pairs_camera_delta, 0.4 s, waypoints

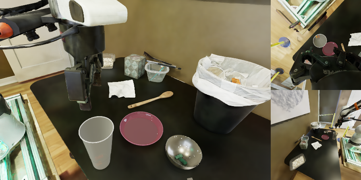R -102 16 338, -6 82 57, 4 -57 82, 88. Camera 497, 5 -83 -56

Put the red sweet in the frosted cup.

position x=-1 y=-2 z=+0 rotation rx=+0.3 ry=+0.4 rz=+0.1 grip=-1
